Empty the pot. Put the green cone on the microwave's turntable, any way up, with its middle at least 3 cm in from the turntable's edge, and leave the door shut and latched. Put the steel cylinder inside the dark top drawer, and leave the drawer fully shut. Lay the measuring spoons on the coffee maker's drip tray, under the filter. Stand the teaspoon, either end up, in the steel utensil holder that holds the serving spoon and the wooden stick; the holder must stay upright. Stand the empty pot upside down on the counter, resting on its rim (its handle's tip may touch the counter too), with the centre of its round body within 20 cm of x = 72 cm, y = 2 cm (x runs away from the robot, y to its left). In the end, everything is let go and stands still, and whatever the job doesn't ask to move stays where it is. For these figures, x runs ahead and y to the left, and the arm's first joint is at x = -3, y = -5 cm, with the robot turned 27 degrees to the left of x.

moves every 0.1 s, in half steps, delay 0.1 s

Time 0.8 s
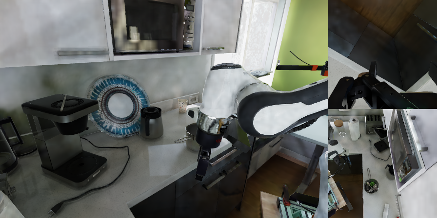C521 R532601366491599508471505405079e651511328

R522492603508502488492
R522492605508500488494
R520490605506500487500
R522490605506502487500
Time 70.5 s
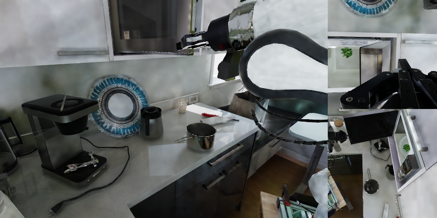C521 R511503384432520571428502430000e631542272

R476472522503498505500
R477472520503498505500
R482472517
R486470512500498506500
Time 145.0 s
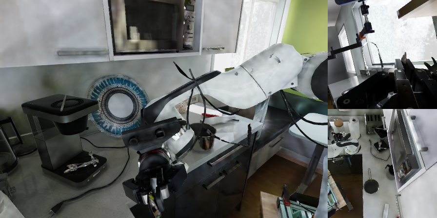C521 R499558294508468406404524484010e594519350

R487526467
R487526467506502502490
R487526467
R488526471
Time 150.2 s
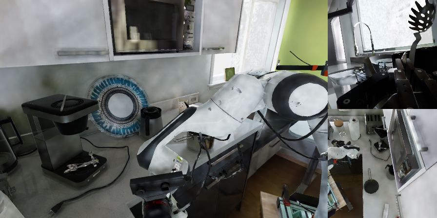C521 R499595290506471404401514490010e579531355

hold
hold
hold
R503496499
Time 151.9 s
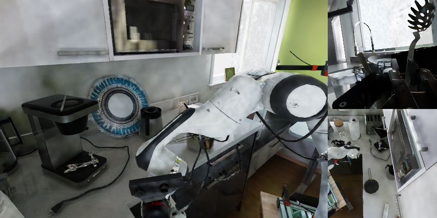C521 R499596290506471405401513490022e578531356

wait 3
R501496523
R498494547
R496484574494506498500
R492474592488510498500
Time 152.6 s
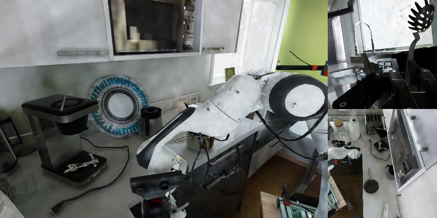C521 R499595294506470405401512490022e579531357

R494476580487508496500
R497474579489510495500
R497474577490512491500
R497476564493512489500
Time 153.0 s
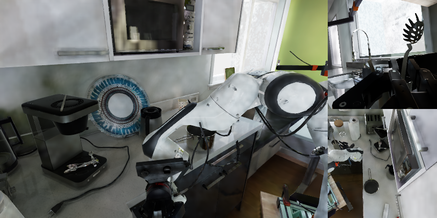C521 R498591307501465406401511495022e581531362

R505480566511512485500
R510482568527512481500
R518482570543510478500
R522484572551510476500
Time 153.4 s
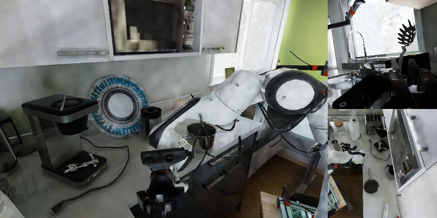C521 R499590318496472404401516500022e586528362

R524486572556510473500
R524490570558512474500
R524494570556512473500
R524496570556514475500
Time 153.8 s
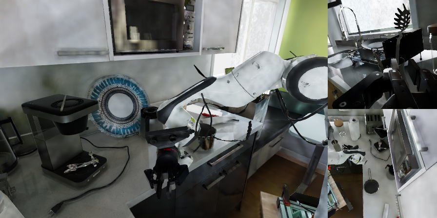C521 R502588330491501400403523509022e597520358

R524496570554514475500
R522498572554514475500
R521496574551514476500
R519496575551514476500
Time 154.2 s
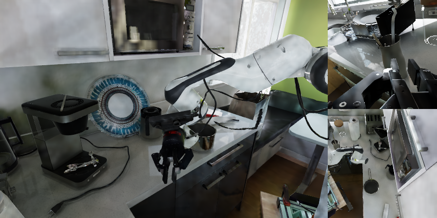C521 R506587341489530405406529520022e606515353

R515496580551514476500
R512496583553514477500
R509498586551514476500
R506500590551514478500
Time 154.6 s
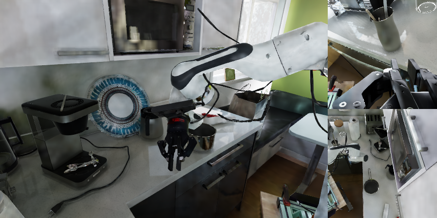C521 R509587353489556418410530532022e612512350

R503506593551514478505
R500510596549514477505
R497514597549514477508
R495516597546514479500
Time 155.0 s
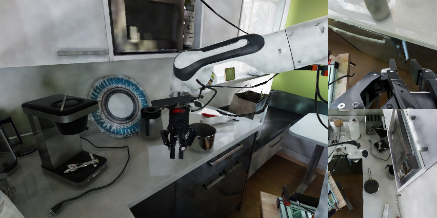C521 R512589367493577437415528544027e615511348

R491512569533512483500
R486514565532510485505
R484520571534510483505
R482520559530510484500
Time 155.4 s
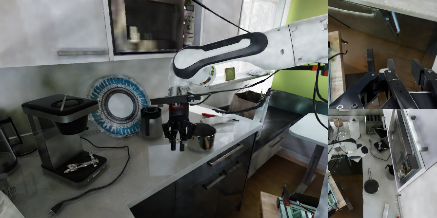C521 R513590380497589454419525552036e615511348

R480522565530510484500
R479526573534510483500
R478524564528510485500
R477526568530510484509
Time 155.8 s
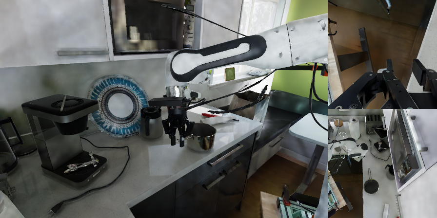C521 R513593391503595470422521559036e613512349

R479528575534512483509
R479524562529510486507
R477526566531510487500
R478528573534510485500
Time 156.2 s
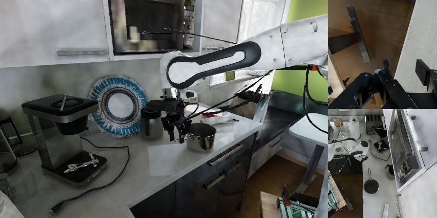C521 R513595401509599487425516564045e610513351

R479524562529510486500
R478526564529510486509
R479526562529510488509
R479526562529510488507
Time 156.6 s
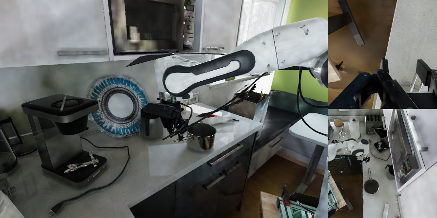C521 R513598412517599504428509569054e606514352

R479522542519508491500
R479522533517506493504
R480520531514506494500
R482518530514506494500
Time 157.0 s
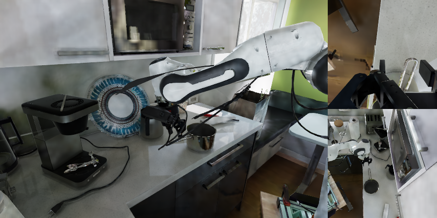C521 R513599419521597515429505570058e603516354

R483518526512506495500
R482518524509506497500
R483518520509506497500
R483518520509506497500
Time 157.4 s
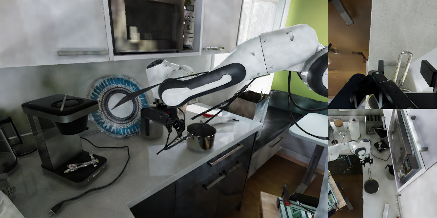C521 R513600423524595520430503572058e601516354

R483518520509506497500
R483518516507506498500
R484516510504504499500
R484514505
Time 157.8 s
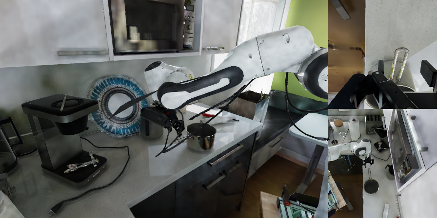C521 R513601426526594524431501572058e600517355

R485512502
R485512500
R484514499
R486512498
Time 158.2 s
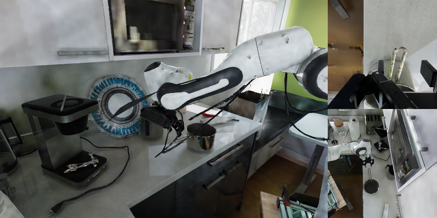C521 R512601426526593525431500573058e599517355

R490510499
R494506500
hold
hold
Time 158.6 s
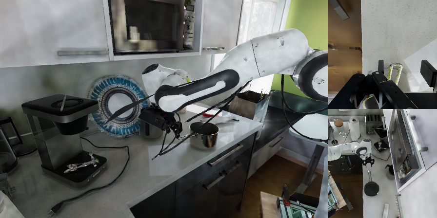C521 R511603426526593525432500573058e598518355

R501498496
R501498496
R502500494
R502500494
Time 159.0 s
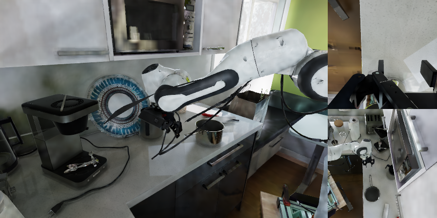C521 R511603426526593525432500573058e598518356

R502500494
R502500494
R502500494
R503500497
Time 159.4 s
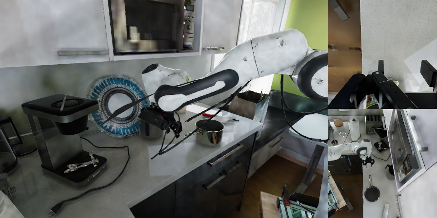C521 R511603426526593524432500573058e598518356

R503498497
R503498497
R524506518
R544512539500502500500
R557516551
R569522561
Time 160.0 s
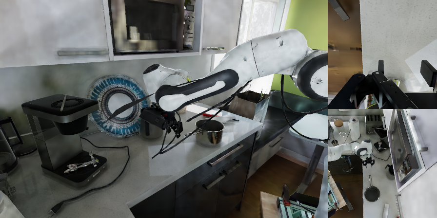C521 R514604429527593523434500575058e599518356

R574524565500500500500
R568520557
R564526549
R556528542
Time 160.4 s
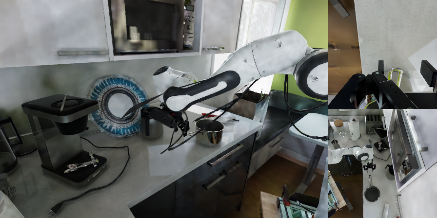C521 R523607439527594522436500577058e601518358

R545526531
R535530521
R527530515501494498500
R524530512501494498500
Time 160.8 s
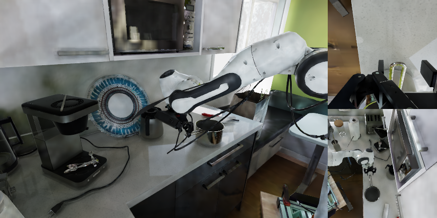C521 R527612442527594522436501577058e602517359

R517522512503494499500
R515520513503494499500
R515518513503494499500
R514520515503494499500
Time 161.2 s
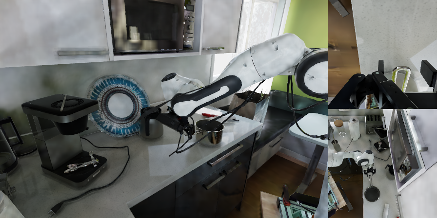C521 R529615443527594521436501577058e602517359

R514522515503494499500
R514522515503494499500
R514522515503494497500
R512516514503494497500
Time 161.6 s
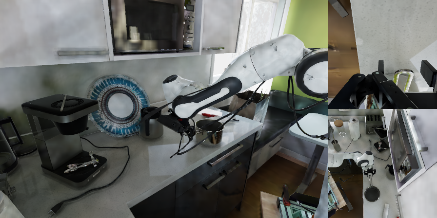C521 R530617443526594521436500577058e602517359

R509512513503494497500
R508508515503494497500
R506506514503494497500
R506506514503494497500
R506506514503494497500
R506506514503494497500
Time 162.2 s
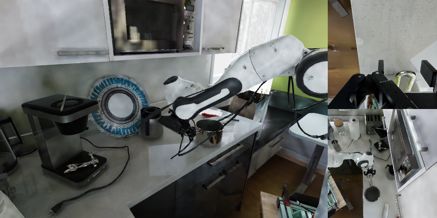C521 R530618444527594522436500577058e602517359

R505506510
R503504505
hold
hold
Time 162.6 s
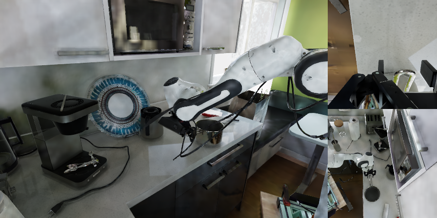C521 R531619445527593523434500575058e602518360

hold
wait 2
R496498492500498500490
R495498488499496502490
R495498488500496500460
